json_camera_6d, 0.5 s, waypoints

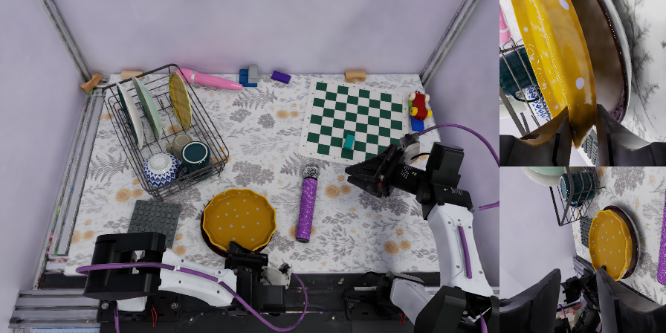R 243 15 871, -74 -33 59, 34 57 75, 35. L -38 212 948, 8 -40 92, -8 91 40, 18. Camera 979, 1 -50 -87
{"right": {"position": [0.243, 0.015, 0.871], "rotation": [0.584, -0.750, 0.309, 0.340, 0.572, 0.746], "gripper": 0.035}, "left": {"position": [-0.038, 0.212, 0.948], "rotation": [0.994, 0.104, -0.042, -0.079, 0.913, 0.401], "gripper": 0.018}}

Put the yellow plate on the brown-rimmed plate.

{"right": {"position": [0.243, 0.015, 0.871], "rotation": [0.573, -0.757, 0.314, 0.345, 0.570, 0.746], "gripper": 0.036}, "left": {"position": [-0.037, 0.208, 0.945], "rotation": [0.995, 0.090, -0.046, -0.062, 0.905, 0.421], "gripper": 0.000}}
